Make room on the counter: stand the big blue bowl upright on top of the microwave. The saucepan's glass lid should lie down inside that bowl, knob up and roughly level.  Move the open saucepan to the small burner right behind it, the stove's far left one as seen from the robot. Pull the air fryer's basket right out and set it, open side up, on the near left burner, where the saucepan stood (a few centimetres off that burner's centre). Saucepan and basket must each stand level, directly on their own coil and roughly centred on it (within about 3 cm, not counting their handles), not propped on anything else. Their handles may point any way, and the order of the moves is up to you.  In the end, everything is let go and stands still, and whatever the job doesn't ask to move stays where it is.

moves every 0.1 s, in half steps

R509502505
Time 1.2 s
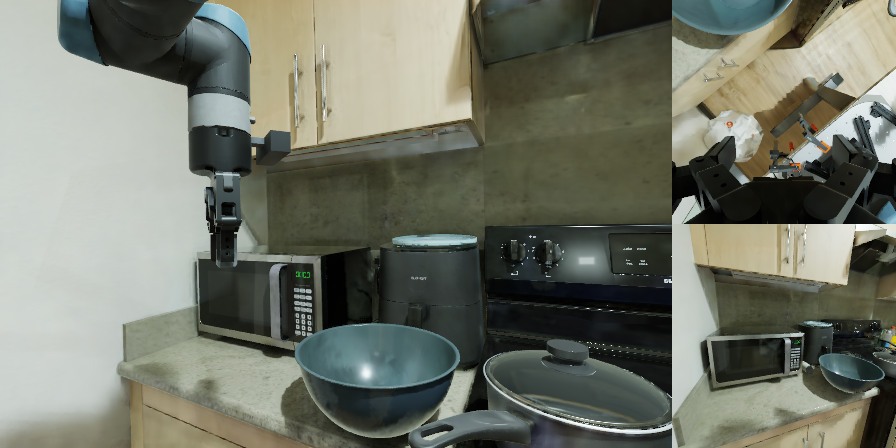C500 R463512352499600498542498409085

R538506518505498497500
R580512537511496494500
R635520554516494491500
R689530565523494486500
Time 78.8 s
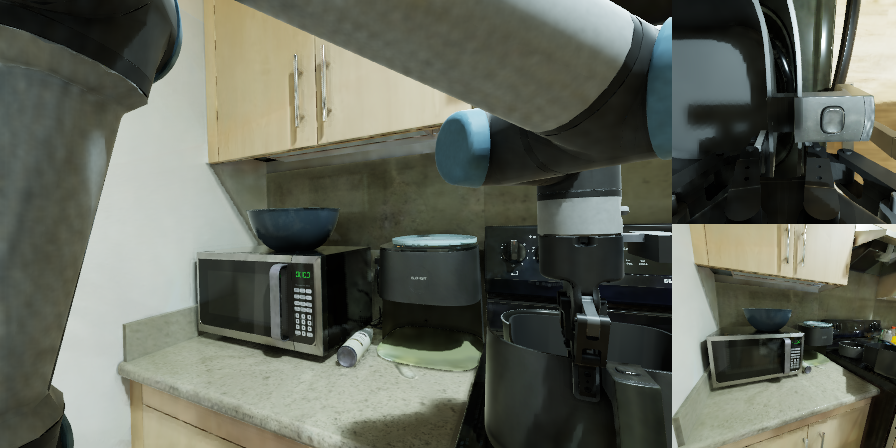C500 R566546340500600500453500412028

R496504502499500501525
R496504502499500501522
R494504500499500501509
R496504499
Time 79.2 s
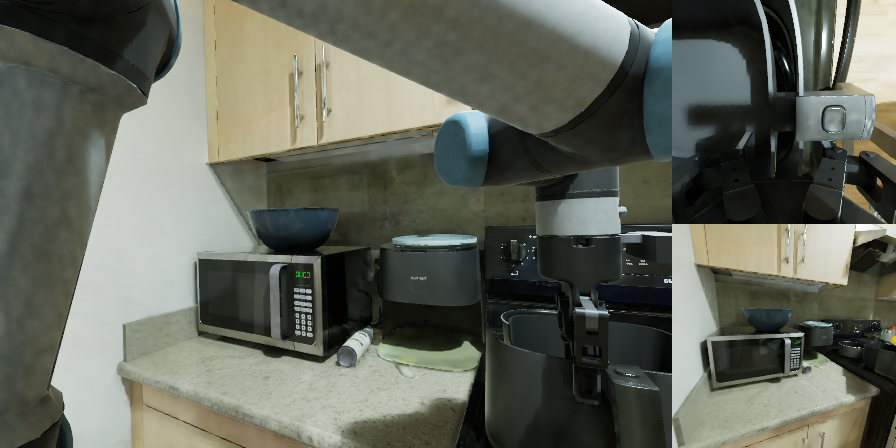C500 R566546340500600500453500412052

R497502497
R499502499
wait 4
R500474500
R500450500
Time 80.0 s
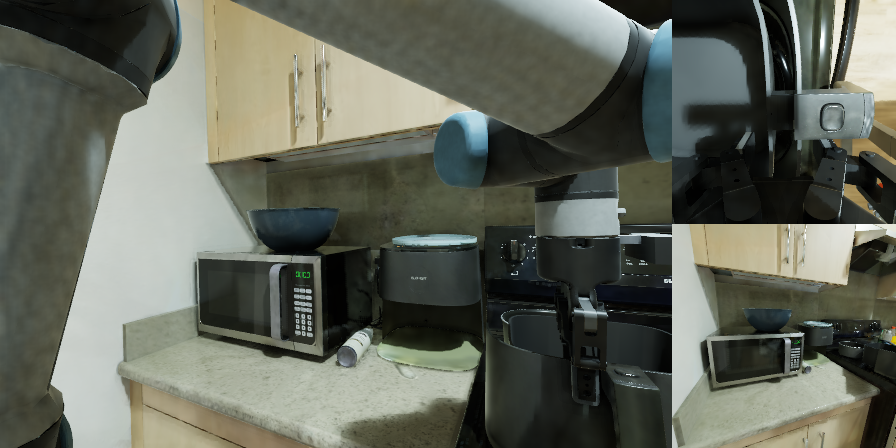C500 R565546340500600499453499412052

R501414487
R499384475
R495368452
R491360433
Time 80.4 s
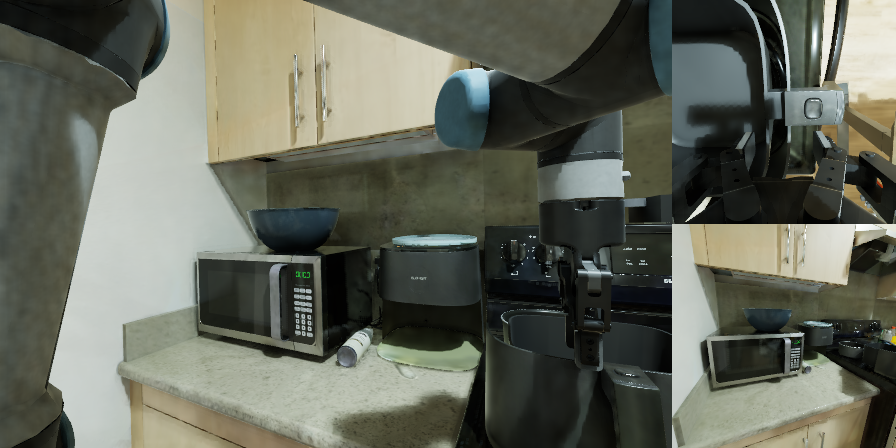C500 R565535338499600499453499412052

R488358417
R488358409
R490390427
R493424448
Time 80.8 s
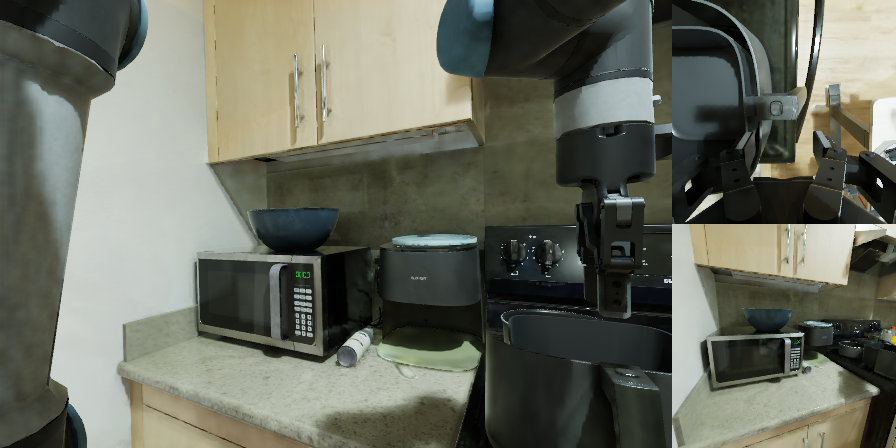C500 R563519328499600499453499412052

R495454469
R498472485
R500482492
R501488496
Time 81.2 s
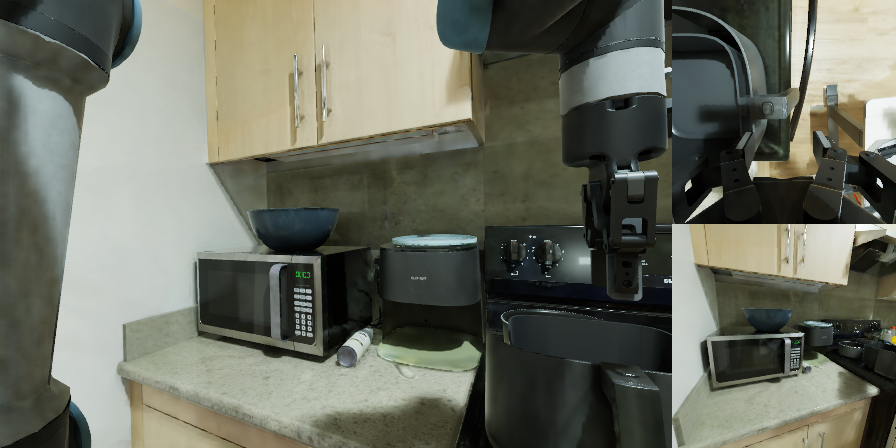C500 R563516326499600499453499412052

R500490497
R501494499
hold
hold
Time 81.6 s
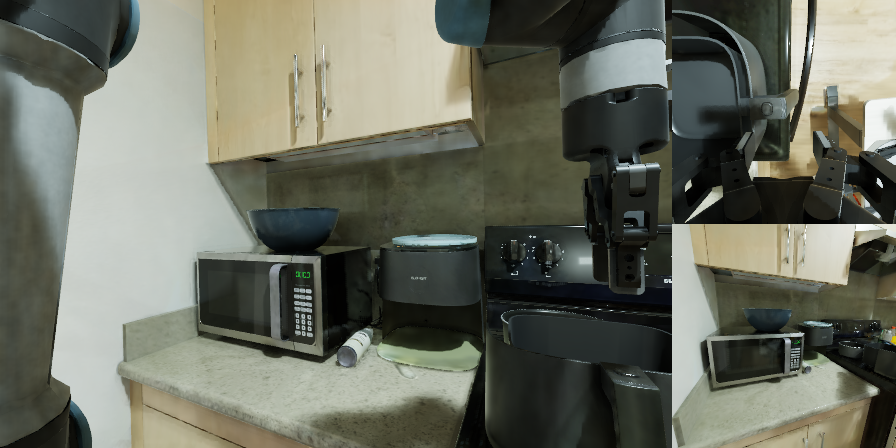C500 R563515325500600500453500412052

hold
hold
hold
hold
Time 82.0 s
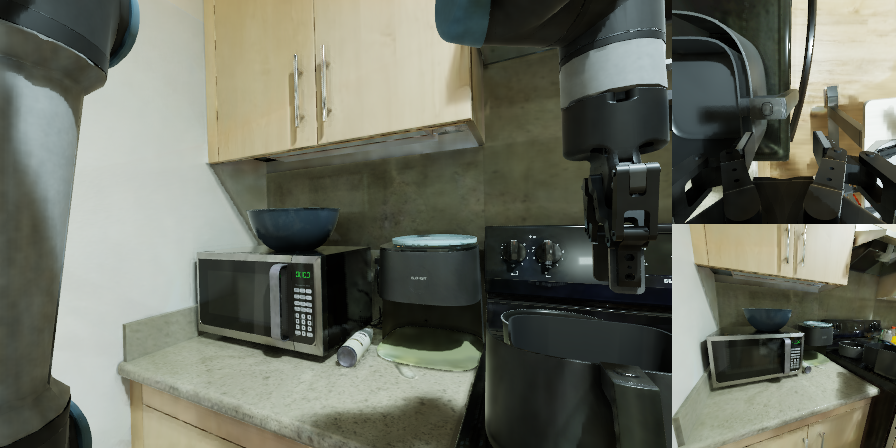C500 R563514325500600500453500412052

hold
hold
hold
hold
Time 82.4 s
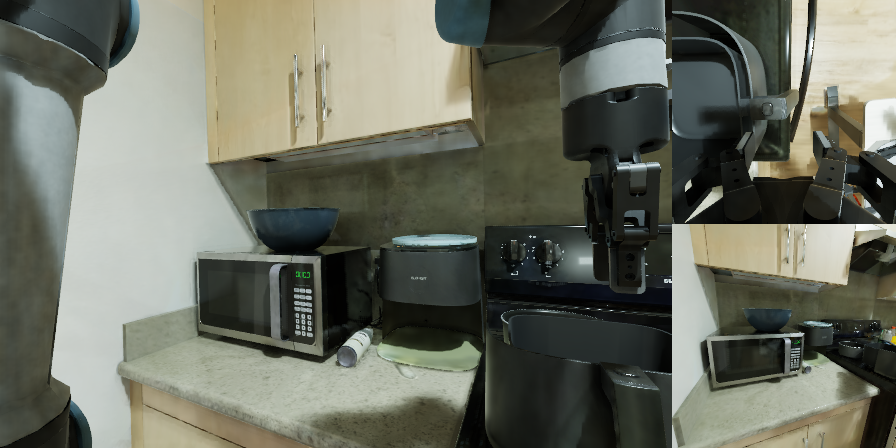C500 R563514325500600500453500412052

hold
hold
hold
hold
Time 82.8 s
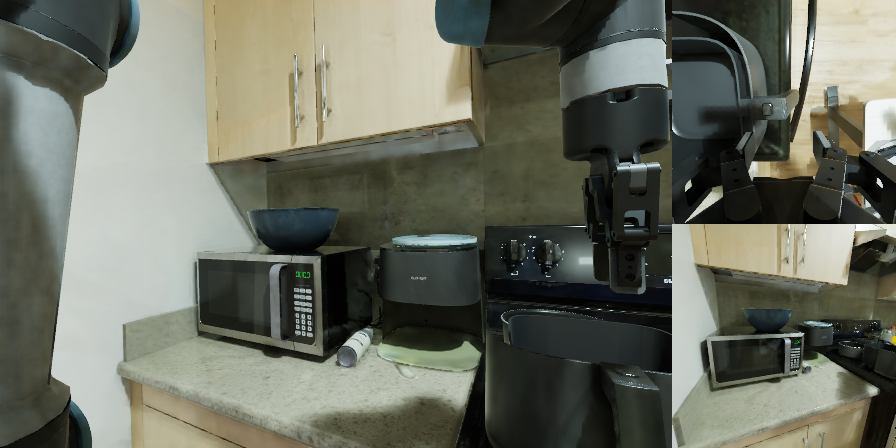C500 R563515325500600500453500412052

done
